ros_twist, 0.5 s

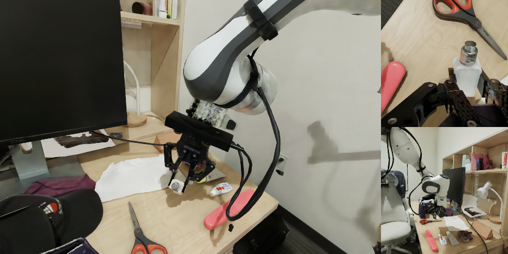R 571 131 100, 3 37 -93, 89 42 19, 31. Camera 314 406 440, 59 -68 -43, -73 -68 9

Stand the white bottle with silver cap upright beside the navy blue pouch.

twist: {linear: {x: -0.071, y: 0.240, z: -0.042}, angular: {x: 1.11, y: 0.47, z: -0.55}}
gripper: {position: 0.000}
